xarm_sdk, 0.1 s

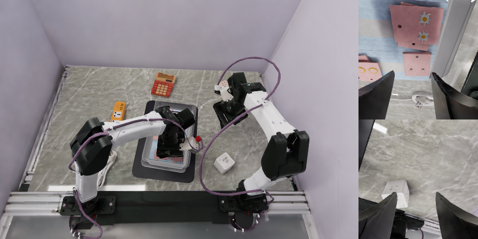R 292 -255 150, 21 11 -97, 43 -90 -1, 56. L 196 15 96, -1 -12 -99, -99 11 0, 56. Camera -185 21 933, 53 -7 -84, -4 -100 7
right.set_servo_cartesian([292.1, -254.7, 149.7, -179.6, -14.0, 25.6])
right.set_gripper_position(575)
left.set_servo_cartesian([195.7, 14.6, 95.8, -180.0, -7.1, -96.4])
left.set_gripper_position(568)

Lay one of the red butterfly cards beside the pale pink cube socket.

right.set_servo_cartesian([292.1, -254.7, 149.8, -179.7, -13.9, 25.6])
right.set_gripper_position(573)
left.set_servo_cartesian([193.8, 14.0, 94.8, -179.6, -7.2, -96.1])
left.set_gripper_position(559)
